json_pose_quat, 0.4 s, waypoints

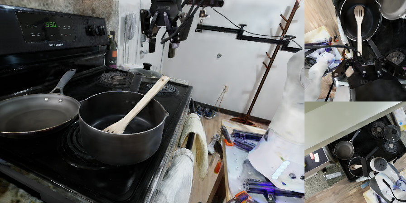R 414 104 231, -3 -9 -100, 95 -31 0, 60. Camera 295 531 295, 25 -86 -43, -93 -34 12
{"arm": {"position": [0.414, 0.104, 0.231], "rotation": [0.026, 0.808, 0.587, -0.037], "gripper": 0.060}}

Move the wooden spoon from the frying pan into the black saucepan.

{"done": true}
